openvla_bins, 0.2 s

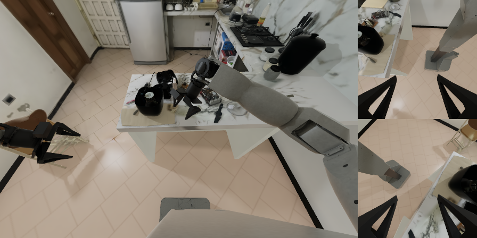R 10 -38 567, -45 73 52, -58 -68 45, 89. L -411 102 468, 70 32 63, 13 82 -56, 89. Base. Head 0 56. Camera 734, 0 -56 -83

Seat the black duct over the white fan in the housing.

128 128 128 128 128 128 252 128 128 128 128 128 128 252 135 130 127 128 128
